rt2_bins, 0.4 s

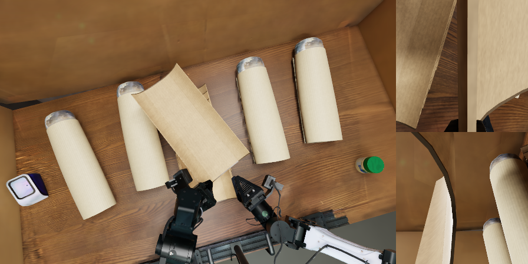R 254 -40 230, 92 40 -4, -4 0 -100, 82. L 267 54 260, 41 -53 -75, 29 -70 65, 4. Camera 313 70 1034, 15 -4 -99, -28 -96 0

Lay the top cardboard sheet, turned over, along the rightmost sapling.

0 142 136 127 128 127 128 51 128 128 128 128 128 128 255
